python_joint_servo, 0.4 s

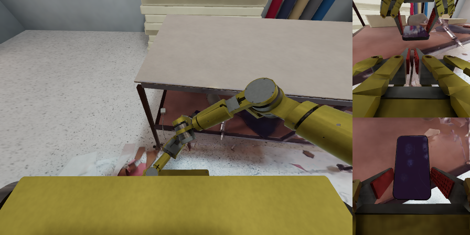R joints -19 113 125 61 64 -68 -40, 515 -133 59, 51 -34 -79, -51 -86 4, 74. L joints -77 -99 149 -69 107 28 -100, 436 -69 36, 79 -54 -29, -56 -83 1, 8. Torso joints 12. Base. Camera 61 -1 770, 56 0 -83, 0 -100 0
right.servo_j([-0.327, 1.975, 2.187, 1.060, 1.110, -1.183, -0.695])
right.gripper.move(0.074)
left.servo_j([-1.336, -1.728, 2.596, -1.208, 1.871, 0.491, -1.747])
left.gripper.move(0.008)
torso.move(0.012)
base.move(0.000, 0.000, 0.000)

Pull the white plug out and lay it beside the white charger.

right.servo_j([-0.238, 1.979, 2.231, 1.258, 1.018, -1.477, -0.842])
right.gripper.move(0.033)
left.servo_j([-1.327, -1.727, 2.595, -1.233, 1.844, 0.484, -1.703])
left.gripper.move(0.000)
